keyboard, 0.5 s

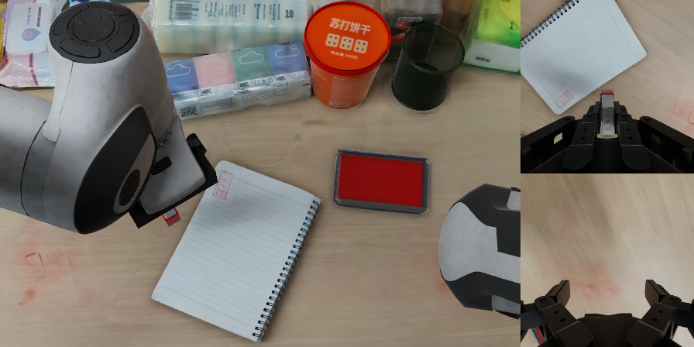R 290 800 268, 0 100 0, -38 0 -93, 85. L -117 777 348, 3 100 2, -84 4 -54, 14. Camera 898, 0 90 44, 100 0 0

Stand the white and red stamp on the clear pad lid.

L> d111 f1 w29 q20 x14
